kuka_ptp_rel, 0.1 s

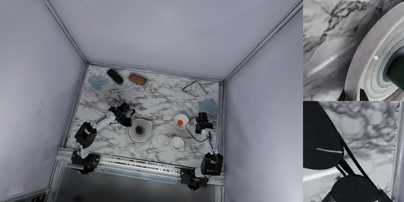R joints 5 100 68 -56 19 8, 316 -429 65, 7 -32 -95, -9 -95 31, 52. L joints -32 118 79 -49 30 -11, 283 125 26, -21 -44 -87, -32 -81 49, 16. Camera 64 -65 1439, 29 4 -96, 15 -99 1

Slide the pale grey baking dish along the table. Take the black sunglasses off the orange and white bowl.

R: GRIP(44.9)
L: PTP_REL {A1 -0.03, A2 0.00, A3 -0.08, A4 0.13, A5 0.01, A6 -0.04}
L: GRIP(15.4)
